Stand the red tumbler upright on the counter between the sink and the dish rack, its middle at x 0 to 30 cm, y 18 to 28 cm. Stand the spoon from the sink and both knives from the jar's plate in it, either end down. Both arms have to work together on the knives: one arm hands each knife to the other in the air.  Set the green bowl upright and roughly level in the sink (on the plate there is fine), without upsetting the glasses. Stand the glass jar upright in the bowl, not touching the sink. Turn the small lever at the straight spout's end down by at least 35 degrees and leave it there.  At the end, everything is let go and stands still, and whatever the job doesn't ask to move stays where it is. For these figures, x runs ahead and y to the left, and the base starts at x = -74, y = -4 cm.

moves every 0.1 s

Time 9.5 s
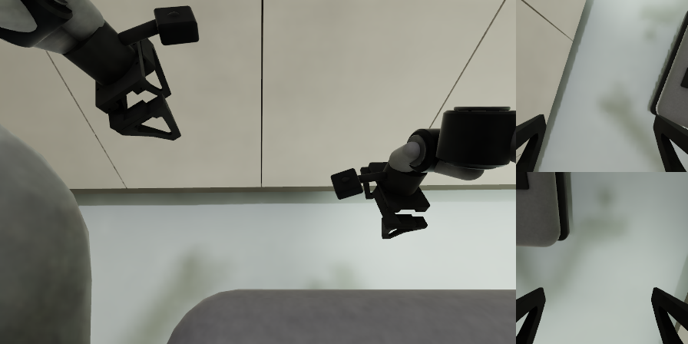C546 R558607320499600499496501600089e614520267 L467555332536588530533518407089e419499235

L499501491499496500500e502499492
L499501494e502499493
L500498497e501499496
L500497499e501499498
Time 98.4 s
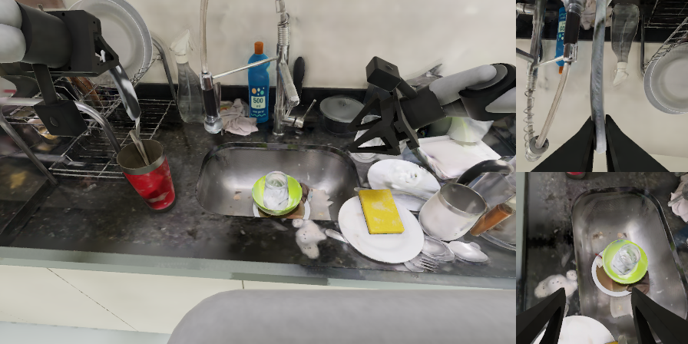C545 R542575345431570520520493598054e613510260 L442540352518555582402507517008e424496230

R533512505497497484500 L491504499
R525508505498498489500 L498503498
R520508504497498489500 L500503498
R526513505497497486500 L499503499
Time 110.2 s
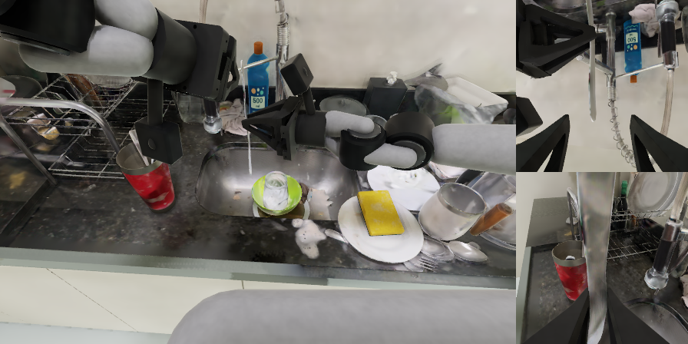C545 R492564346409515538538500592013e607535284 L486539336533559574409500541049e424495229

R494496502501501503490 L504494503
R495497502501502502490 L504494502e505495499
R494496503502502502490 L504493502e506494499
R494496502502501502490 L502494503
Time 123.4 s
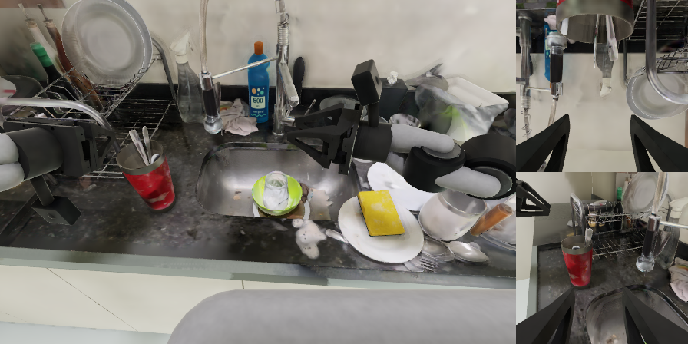C545 R512562337409511540541500591039e612517265 L433564337514545588401500515049e422507216

hold
hold
hold
hold
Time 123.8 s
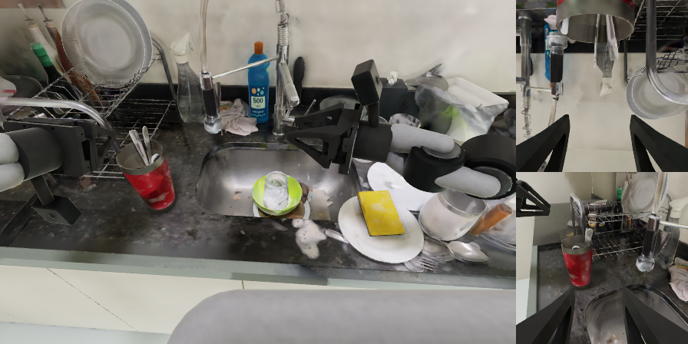C545 R512562337409511540541500591039e612517265 L433564337514545588401500515049e422507216

hold
hold
hold
hold
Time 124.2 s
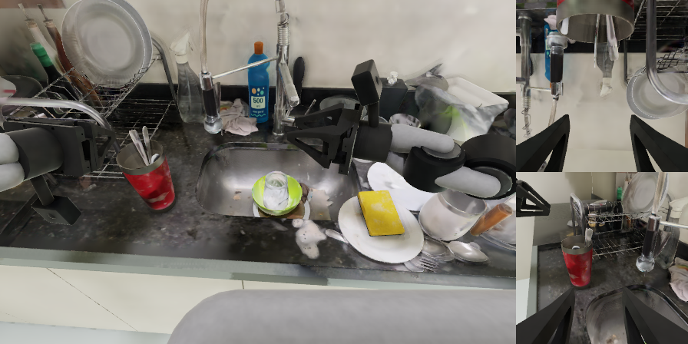C545 R512562337409511540541500591039e612517265 L433564337514545588401500515049e422507216

done
